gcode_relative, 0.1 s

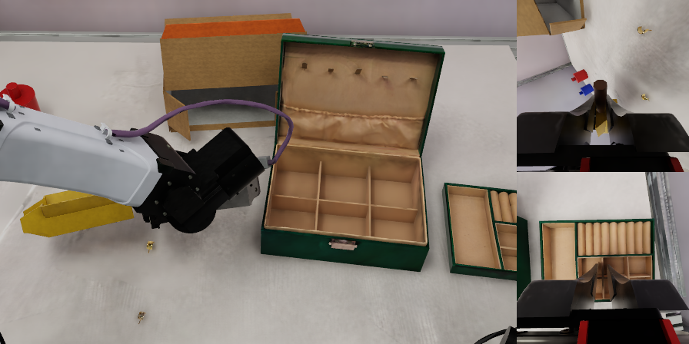R 247 -400 25, 76 -11 -64, -12 -99 2, 18. L 288 153 83, 75 26 -60, -58 -17 -80, 18. Camera -246 -5 699, 67 0 -74, 1 -100 1

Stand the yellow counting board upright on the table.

T1 G91 G1 X0.0 Y0.0 Z0.0 A0.0 B0.0 C0.0 S19.6
T2 G91 G1 X8.1 Y8.6 Z-0.2 A0.1 B-2.6 C2.2 S5.1
